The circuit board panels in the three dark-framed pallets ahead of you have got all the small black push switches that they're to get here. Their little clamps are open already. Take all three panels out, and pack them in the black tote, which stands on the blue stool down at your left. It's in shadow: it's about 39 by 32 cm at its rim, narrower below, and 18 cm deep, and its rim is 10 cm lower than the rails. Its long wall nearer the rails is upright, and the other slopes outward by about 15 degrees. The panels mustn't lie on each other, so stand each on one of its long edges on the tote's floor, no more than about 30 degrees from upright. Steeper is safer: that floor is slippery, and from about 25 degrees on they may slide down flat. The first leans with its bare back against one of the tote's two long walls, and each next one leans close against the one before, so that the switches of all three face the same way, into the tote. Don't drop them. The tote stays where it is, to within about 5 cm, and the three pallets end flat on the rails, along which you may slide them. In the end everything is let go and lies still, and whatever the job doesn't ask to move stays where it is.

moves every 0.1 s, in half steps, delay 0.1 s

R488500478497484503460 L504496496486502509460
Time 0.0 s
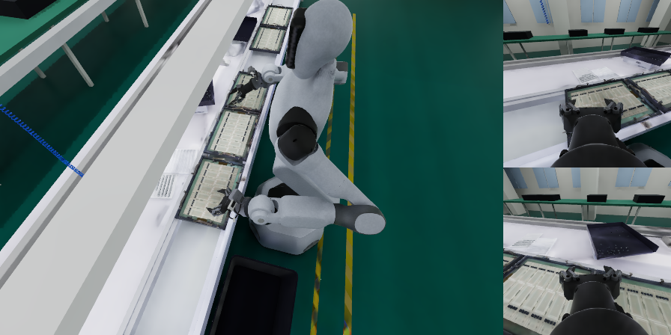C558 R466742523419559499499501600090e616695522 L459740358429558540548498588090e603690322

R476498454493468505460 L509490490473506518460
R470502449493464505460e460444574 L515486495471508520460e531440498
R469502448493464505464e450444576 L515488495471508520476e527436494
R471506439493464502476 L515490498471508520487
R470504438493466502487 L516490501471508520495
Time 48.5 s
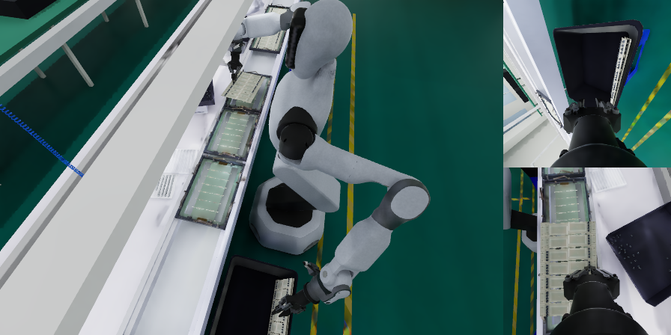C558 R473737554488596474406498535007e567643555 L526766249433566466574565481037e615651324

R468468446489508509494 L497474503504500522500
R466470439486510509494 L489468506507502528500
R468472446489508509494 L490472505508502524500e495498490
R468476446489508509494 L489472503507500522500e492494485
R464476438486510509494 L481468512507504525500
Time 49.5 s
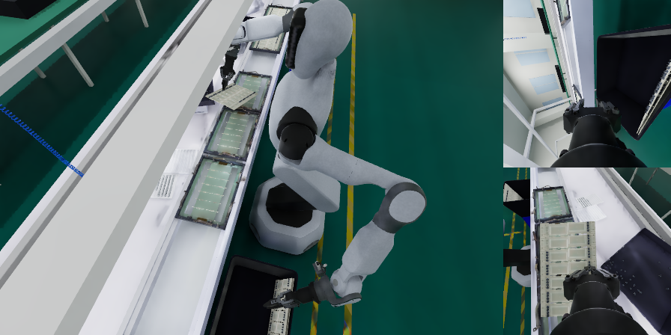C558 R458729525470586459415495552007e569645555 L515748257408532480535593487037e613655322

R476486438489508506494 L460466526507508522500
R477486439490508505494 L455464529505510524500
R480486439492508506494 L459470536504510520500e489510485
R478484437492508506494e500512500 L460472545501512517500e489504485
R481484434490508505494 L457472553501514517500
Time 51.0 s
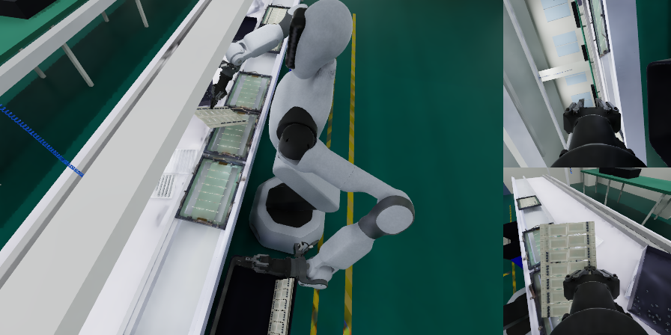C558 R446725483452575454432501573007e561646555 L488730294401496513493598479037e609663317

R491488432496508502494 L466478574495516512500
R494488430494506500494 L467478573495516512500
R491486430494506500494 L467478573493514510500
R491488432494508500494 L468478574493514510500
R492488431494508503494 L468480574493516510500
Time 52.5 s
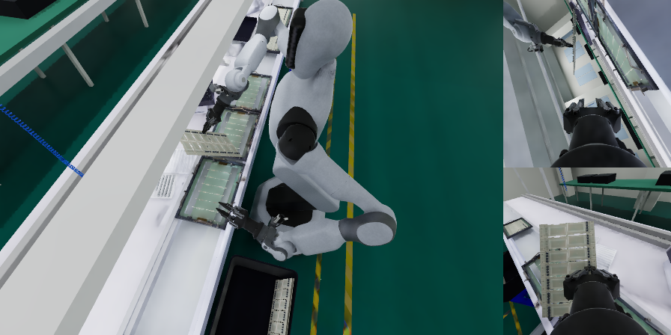C558 R441722437441571461454510588007e523645545 L468720346415483550463587467037e600674309

R498488431496508499494 L476480575492514509500
R497488435496506502494e440520462 L477480571493512507500
R495490458e462520476 L484482548496508507500
R497492462496504499494 L488484540497508506500
R493490466497506500494 L488488537496508504500e479506484
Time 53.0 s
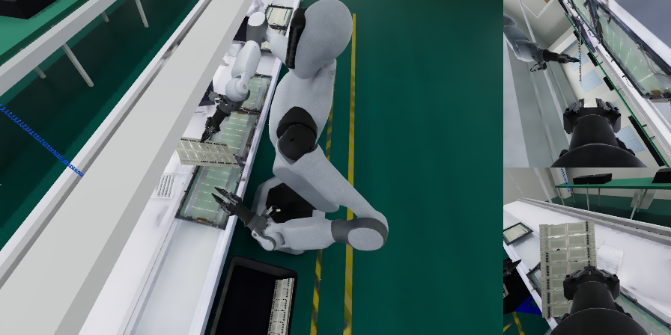C558 R441721425440571464459512591007e510647538 L463718359421482558456583465037e595678306

R494488465497504500494 L489486536496508504500
R494490473 L492488533499506504500
R493490478497504500494 L494490527499504504500
R495492482 L496490523
R493492483 L494490519497504503500
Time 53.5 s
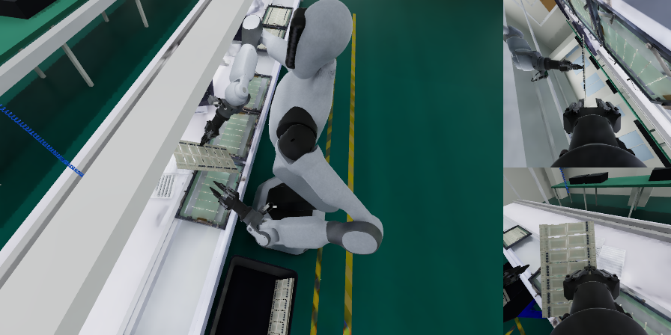C558 R441721419440572465462513592007e504648533 L461717365423482562453581465037e592680304

R492492485 L494490519
R494490486499502501494 L495490517
R495490485e488512489 L497490519500504503500
R495490485e491512492 L497492516
R495492490 L498492509
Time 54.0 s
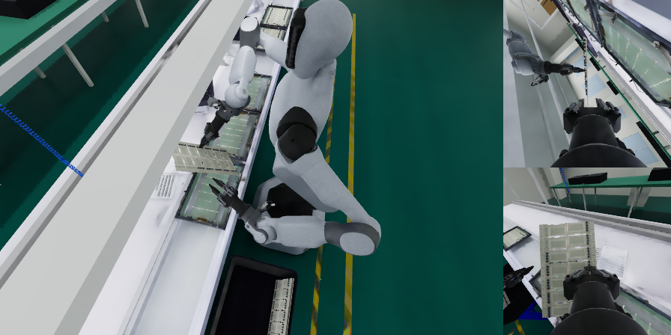C558 R440721416439572465463513592007e502649531 L460716369425482564451580465037e590681303

R494492495 L500496506
R494492497 L500496506
R494492497 L502496504
R494492497 L500494503
R497494497 L500494503
R497496497 L500496503
R499496499
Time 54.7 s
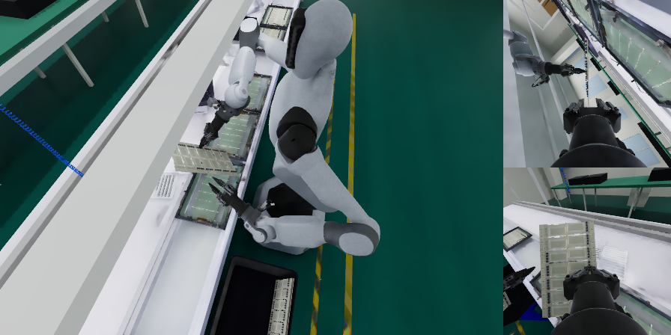C558 R440720416439571465463513592007e501650530 L460715369425482564451580465037e590682303

hold
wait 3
L492500517503502503484
L489498533504504504484
L488500535506504503488
L491504525
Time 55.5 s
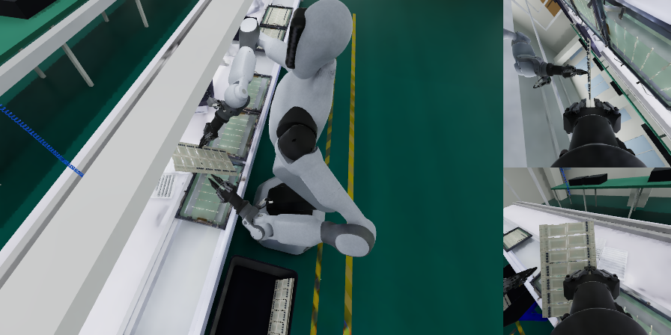C558 R440720416439571465463513592007e501650530 L458714375428478565448580469022e588685303

L492506515503502500500
L495506512
L493508510
L493510507
L493508507
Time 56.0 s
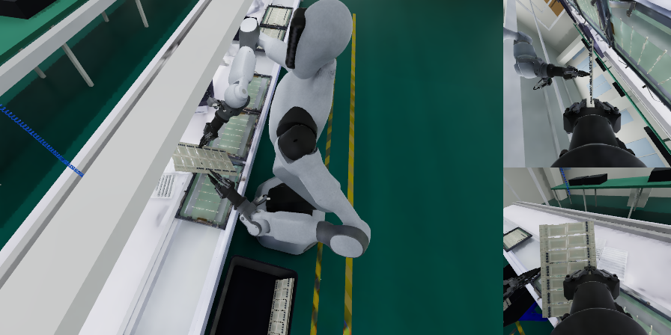C558 R440720416439571465463513592007e501650530 L457714378428477566447580471022e585688303

L495508509
L495506512
L496504507
L497502503501500501478
L499500501501500501478
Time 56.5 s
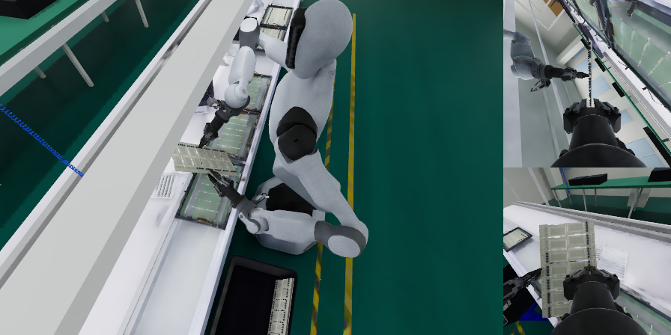C558 R440720416439571465463513592007e501650530 L456715381429477566447580471013e584690303

L499504499501500499487
L500506497
L501506496
L500506497
L500504497
L500504497
L500504497
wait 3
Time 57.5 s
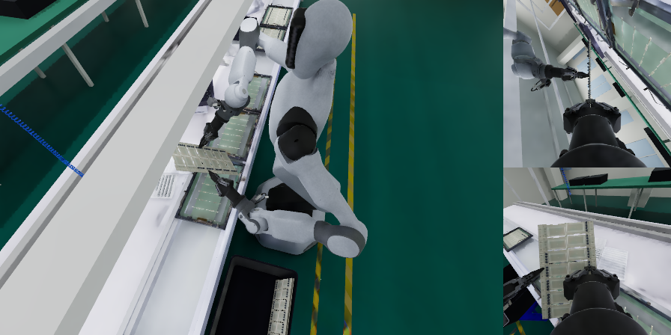C558 R440719416439571465463513592007e501650530 L456715381429477566447580471002e584690303

hold
R499502501500502500518
R499502501500502500518
R499500501500502500515
L500496503
L500496503
L500496503
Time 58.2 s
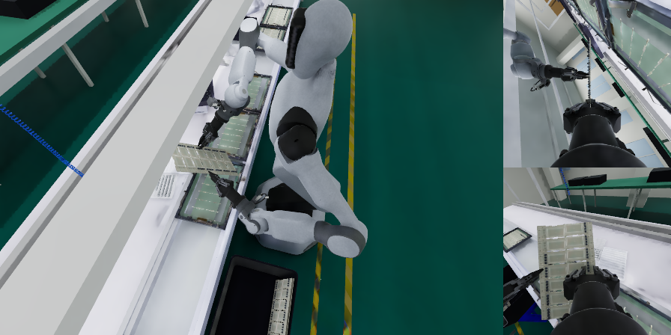C558 R440719416439571465463513592023e502649531 L456716380428477566448580471002e585690304

L500496503
R512484505 L500496503
R523466513 L500496503
R516468515 L506500473504494498499
R505484515 L511502443508488497499
R502496513 L511508446507490495499
R502496510 L510514441505490494499
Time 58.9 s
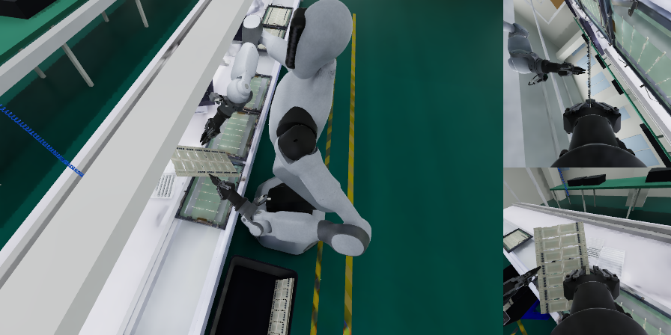C558 R442716420439571466464514592023e505648534 L457715374425475561450582472002e588688305

R502498510 L512512430508488494499
R501498514e516508515 L513518423508486491499
R501498514e518508516 L515518424508486491499
R502498513 L516516423508486491499
R503498511 L516516426508486491499
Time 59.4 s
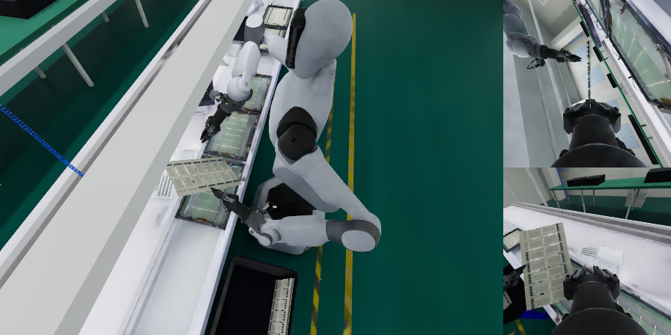C558 R442715423439571466464513592023e508649536 L461717357418475551458587475002e594683308

R503498511 L517516424507486493499
R503498511 L517516424508486494499
R502498513 L516516423510486492499
R502500513 L517516424508486491499e513474501
R501500514 L519516423508484491499e513472501
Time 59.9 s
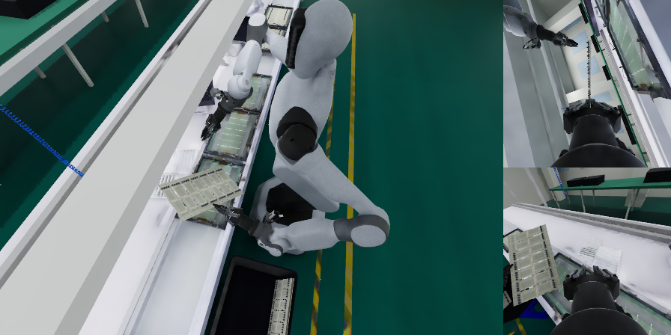C558 R442715426439571466464514592023e512649539 L465719339411476538466591478002e599678310

R502498513 L520516427508486491499
R501498514 L522514425508486491499
R502498513 L522514422507486493499
R501498514 L522514425507486493499
R502498513 L522514425508486491499
